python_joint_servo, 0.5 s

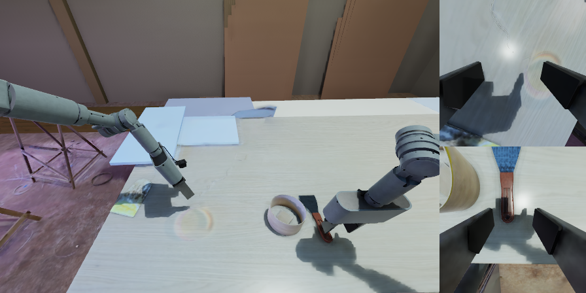R joints 52 50 -26 -103 92 68 61, 579 -342 61, 17 1 -99, 2 -100 0, 60. L joints -69 86 77 -75 -12 -50 -118, 730 136 69, -1 -38 -93, -86 -47 20, 87. Base. Camera 302 -2 578, 80 1 -60, 0 -100 -2
right.servo_j([0.913, 0.880, -0.450, -1.799, 1.602, 1.191, 1.057])
right.gripper.move(0.060)
left.servo_j([-1.198, 1.499, 1.339, -1.310, -0.202, -0.867, -2.051])
left.gripper.move(0.087)
base.move(0.000, 0.000, 0.000)

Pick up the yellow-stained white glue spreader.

left.servo_j([-1.254, 1.548, 1.650, -1.357, -0.321, -0.685, -2.468])
left.gripper.move(0.088)
